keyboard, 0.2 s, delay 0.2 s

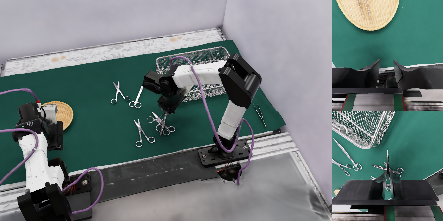R 8 943 742, 13 91 40, 75 18 -64, 10. L -406 931 567, -6 87 50, 99 0 11, 43. Camera 1008, 0 78 62, 100 0 0

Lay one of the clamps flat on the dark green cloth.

R> a24 f1 s2 q4 l1 x10
